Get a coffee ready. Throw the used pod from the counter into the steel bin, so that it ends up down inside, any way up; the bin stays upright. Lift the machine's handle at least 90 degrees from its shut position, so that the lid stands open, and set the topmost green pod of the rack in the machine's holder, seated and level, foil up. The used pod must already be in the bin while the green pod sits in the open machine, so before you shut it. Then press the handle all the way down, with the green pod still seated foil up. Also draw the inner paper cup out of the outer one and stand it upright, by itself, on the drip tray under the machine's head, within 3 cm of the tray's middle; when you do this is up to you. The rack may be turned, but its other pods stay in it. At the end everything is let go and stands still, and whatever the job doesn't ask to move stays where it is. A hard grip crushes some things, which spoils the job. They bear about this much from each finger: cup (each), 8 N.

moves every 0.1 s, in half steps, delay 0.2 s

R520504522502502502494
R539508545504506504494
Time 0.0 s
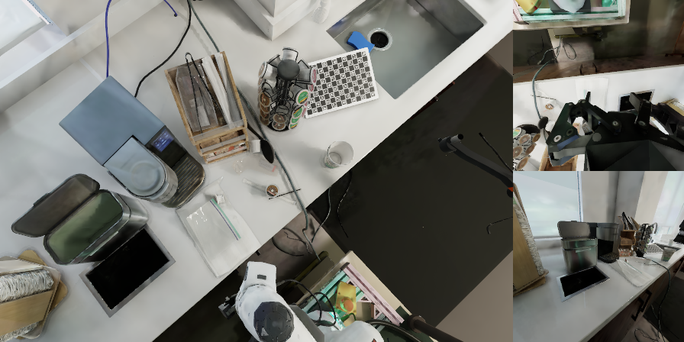C579 R492734214481598502419485444088e592662130

R557512567507508505500
R552510558507506505500
R558510559507506505495
R559510563509506505495
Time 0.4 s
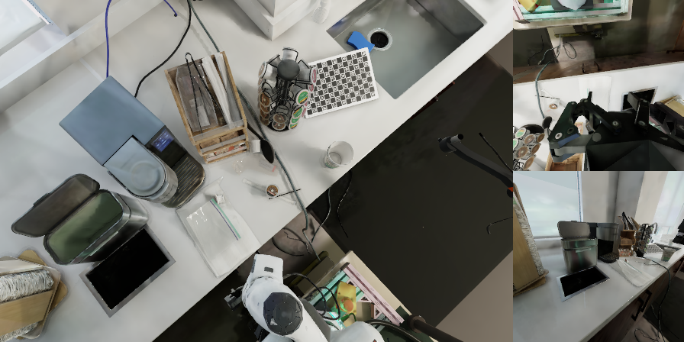C579 R496735220479598502417484446082e591662130

R568510570511506505500
R556508555509504505500
R556508555509504505495
R560508559509506505495
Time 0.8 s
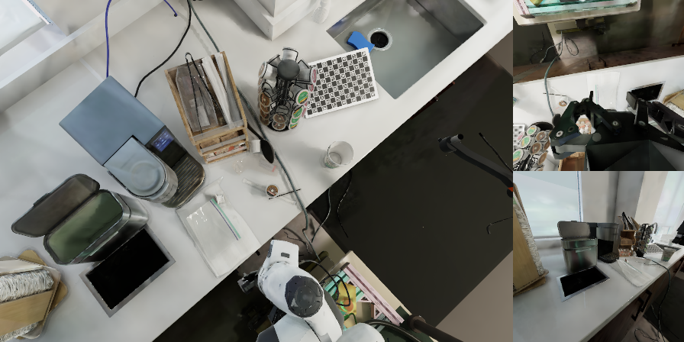C579 R504737229477597506416483449077e590662129

R566510570511508505500
R554510555507506505500
R556512557508504503494
R559512563508504503494
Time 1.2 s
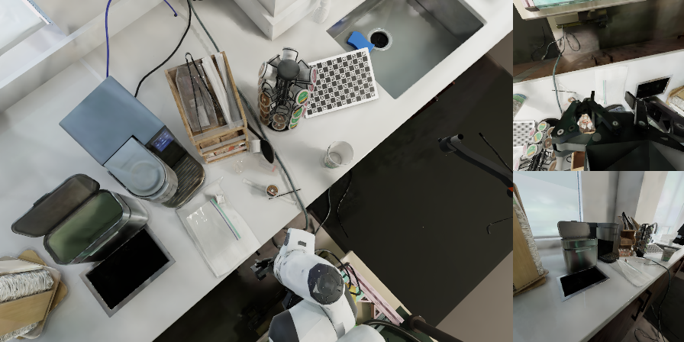C579 R511738237474596510415482451072e589662128

R566514574510506503500
R554514559506506503500
R555514561506506503495
R559512565508506501495
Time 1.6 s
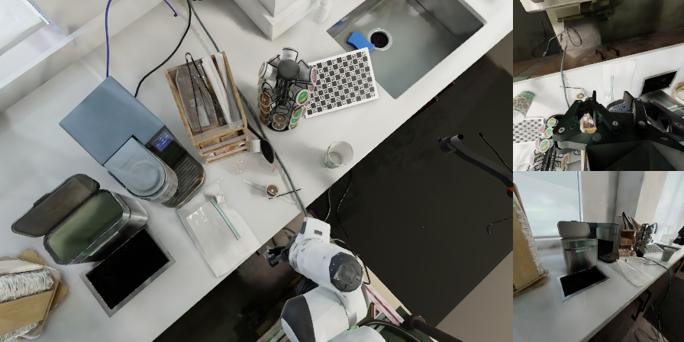C579 R519740246471595514414480453066e587661129

R568512576508506503500
R555508563506504501500
R559508565506504501494
R560508571506506501494
